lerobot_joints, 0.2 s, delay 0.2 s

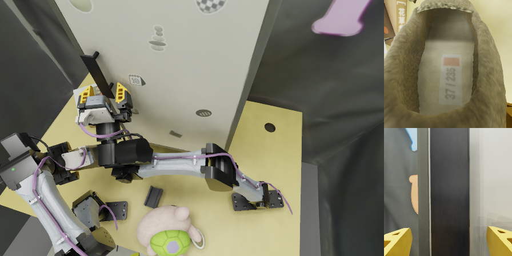R joints 82 128 117 78 63 -65, 214 157 483, 91 5 42, 5 -100 1, 62. L joints 37 43 59 -83 16 110, 138 355 215, 47 0 -88, -86 -24 -45, 73. Camera -153 -39 889, 50 -3 -86, -7 -100 0
{"right_j1.pos": 82.2, "right_j2.pos": 127.9, "right_j3.pos": 117.4, "right_j4.pos": 77.6, "right_j5.pos": 63.2, "right_j6.pos": -65.3, "right_grip.pos": 67, "left_j1.pos": 36.9, "left_j2.pos": 43.2, "left_j3.pos": 59.0, "left_j4.pos": -83.0, "left_j5.pos": 16.3, "left_j6.pos": 109.5, "left_grip.pos": 78}

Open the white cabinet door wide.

{"right_j1.pos": 82.2, "right_j2.pos": 128.1, "right_j3.pos": 117.5, "right_j4.pos": 78.3, "right_j5.pos": 63.2, "right_j6.pos": -65.9, "right_grip.pos": 68, "left_j1.pos": 36.9, "left_j2.pos": 43.2, "left_j3.pos": 59.0, "left_j4.pos": -83.0, "left_j5.pos": 16.3, "left_j6.pos": 109.5, "left_grip.pos": 34}
